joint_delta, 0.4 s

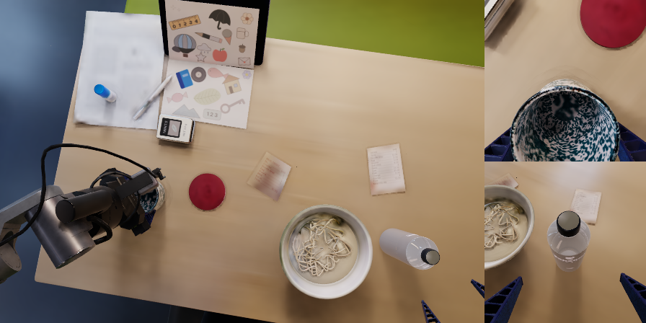R joints 26 -41 -45 -120 -89 78 -137, 268 -409 202, 60 38 -70, 53 -84 0, 103. L joints -30 69 -44 -111 63 60 91, 339 247 61, 20 -23 -95, -74 -67 1, 88. Camera 407 16 904, 6 2 -100, 18 -98 -1

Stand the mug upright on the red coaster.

R500500500500500500500499 L487532522464529521487458
